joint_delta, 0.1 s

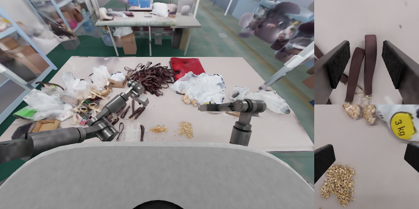R joints 117 -79 -85 -112 13 110 0, 481 -376 202, 50 1 -86, 1 -100 -1, 94. L joints -122 -106 127 -63 -6 86 -8, 601 133 77, 17 -10 -98, -53 -85 0, 41. Torso joints 414. Base. Head 0 55. Camera 64 3 846, 58 -1 -82, 1 -100 1

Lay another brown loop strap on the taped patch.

L483487499538499479513499 B500500500
